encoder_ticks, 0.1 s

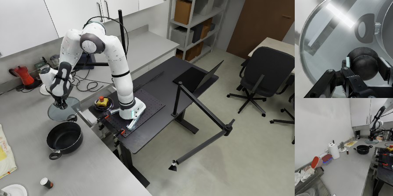R joints -33 7 -12 -142 -2 152 10, 339 -345 226, -1 -4 -100, 78 62 -3, 46. Camera 498 707 1187, -50 -48 -72, -70 72 0
1673,2124,1909,430,2021,3776,2157,46

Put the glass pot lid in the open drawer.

1636,2159,1899,472,2071,3753,2110,6
